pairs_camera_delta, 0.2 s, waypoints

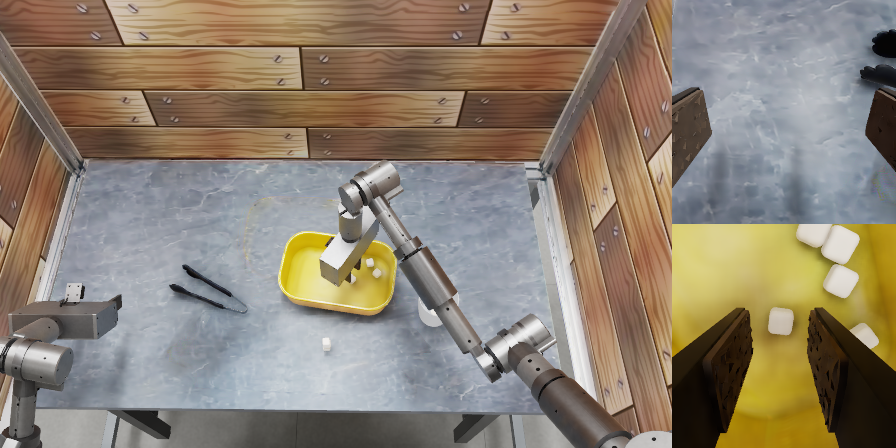R 31 101 1243, 2 49 87, 56 -72 40, 27. L -466 152 1114, 3 -12 99, 100 0 -3, 78. Camera 1188, -1 -49 -87

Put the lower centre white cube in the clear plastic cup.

R: position x=+0 y=+0 z=+0 rotation rx=+0.0 ry=+0.0 rz=+0.0 grip=-1 | L: position x=-2 y=+1 z=+1 rotation rx=-0.1 ry=+0.0 rz=+0.0
